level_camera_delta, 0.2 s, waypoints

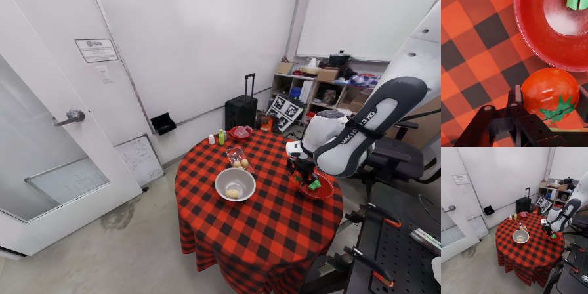R 325 547 412, -2 100 4, 49 4 -87, 56. Camera 643, -3 63 78, 100 5 0

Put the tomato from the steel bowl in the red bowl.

R538492491501495501460
